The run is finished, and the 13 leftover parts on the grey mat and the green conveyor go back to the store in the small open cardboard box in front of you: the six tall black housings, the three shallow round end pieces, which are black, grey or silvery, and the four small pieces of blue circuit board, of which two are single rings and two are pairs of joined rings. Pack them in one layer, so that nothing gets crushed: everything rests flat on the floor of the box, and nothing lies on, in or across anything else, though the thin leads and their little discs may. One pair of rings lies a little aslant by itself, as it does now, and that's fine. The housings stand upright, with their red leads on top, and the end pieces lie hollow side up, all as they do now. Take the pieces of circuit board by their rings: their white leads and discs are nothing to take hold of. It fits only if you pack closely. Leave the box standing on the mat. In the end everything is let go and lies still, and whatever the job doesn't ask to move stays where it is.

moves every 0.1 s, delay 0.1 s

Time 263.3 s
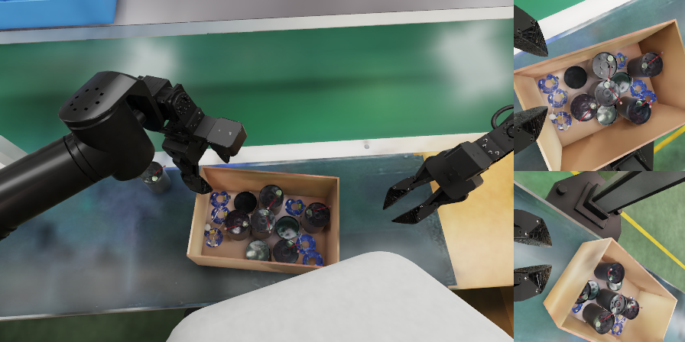C568 R567669295447580471451500587023e638596240 L480673317528595487455501411065e404605262

L461505511503506507500
L474503507502503505500
L475503506502503504500
L469504508503506505500
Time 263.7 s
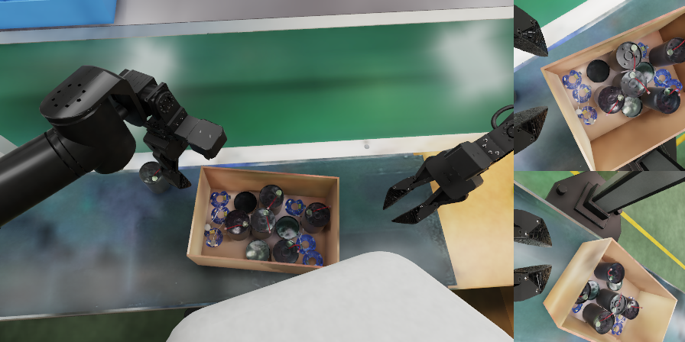C568 R567669295447580471451500587023e638596240 L468674320520597489448501414065e401603260

L461505511503505506500
L475503507502503504500
L475504506502503504500
L469505508503506505500
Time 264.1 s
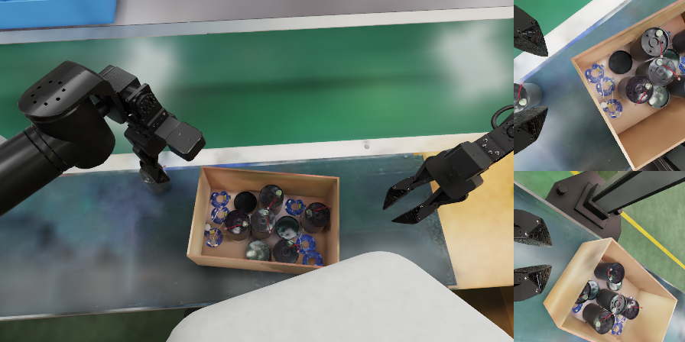C568 R567669295447580471451500587023e638596240 L457676323513599492442501418065e399601258

L463505510504505506500
L474503507503503504500
L480504505502503503500
L482505505502503503500
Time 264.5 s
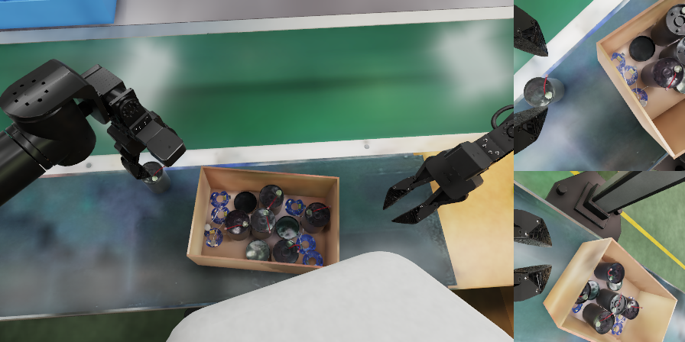C568 R567669295447580471451500587023e638596240 L446677326506600496436501423065e397600256

L482506505502502503500
L486505504502502502500
L488503503
L490502502501501502500
